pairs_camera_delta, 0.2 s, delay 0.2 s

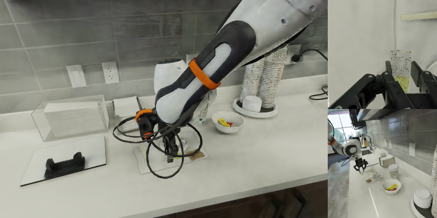R 18 171 651, 1 88 47, -24 -46 86, 34. Camera 527, -5 -88 -48

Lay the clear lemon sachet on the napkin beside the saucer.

position x=-31 y=+16 z=+37 rotation rx=+0.5 ry=+3.7 rz=-0.5 grip=-34
